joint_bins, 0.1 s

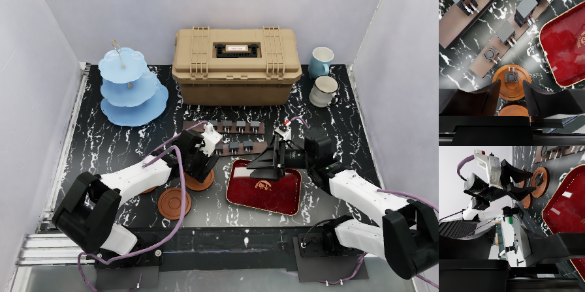R joints 21 66 25 16 -55 68, 192 -68 171, 20 95 -24, 1 -25 -97, 58. L joints -37 85 44 -13 4 5, 261 88 50, 43 -42 -80, -69 -72 0, 54. Camera -164 50 946, 49 -3 -87, -5 -100 0

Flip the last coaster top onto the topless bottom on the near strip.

128 128 128 127 129 128 165 128 130 128 129 128 128 155
